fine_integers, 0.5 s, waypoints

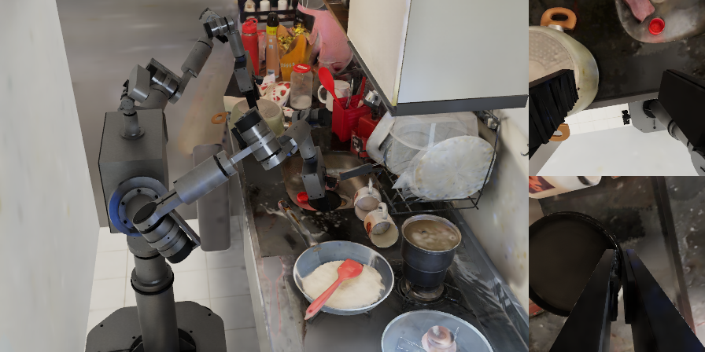R 481 -153 107, 29 -7 -96, -25 -97 0, 4. L 334 337 206, 26 -5 -97, -17 -99 1, 72. Camera 110 -1553 1196, 11 82 -56, 99 -14 0
48097,-15311,10739,30476,-3932,4617,431,33377,33739,20610,30752,-2564,4071,7200

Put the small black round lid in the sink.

44717,-6857,7605,31009,-281,5235,0,33378,33736,20619,30750,-2556,4075,7200
